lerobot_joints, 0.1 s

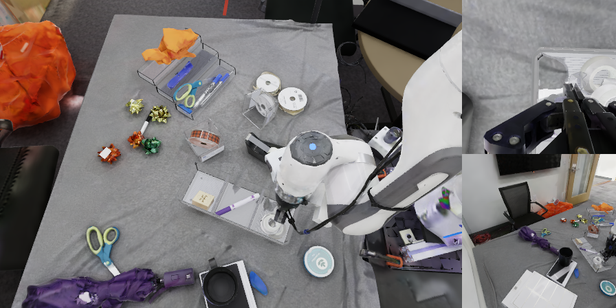R joints -2 15 4 -150 -2 165 21, 430 19 60, -1 1 -100, 32 95 1, 3. Camera 555 261 852, 3 -45 -89, -100 -6 0
{"j1.pos": -2.4, "j2.pos": 14.9, "j3.pos": 3.8, "j4.pos": -149.6, "j5.pos": -2.1, "j6.pos": 164.9, "j7.pos": 20.6, "grip.pos": 3}

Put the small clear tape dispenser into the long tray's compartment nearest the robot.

{"j1.pos": -0.2, "j2.pos": 17.0, "j3.pos": 1.6, "j4.pos": -150.0, "j5.pos": -4.3, "j6.pos": 167.5, "j7.pos": 23.5, "grip.pos": 0}
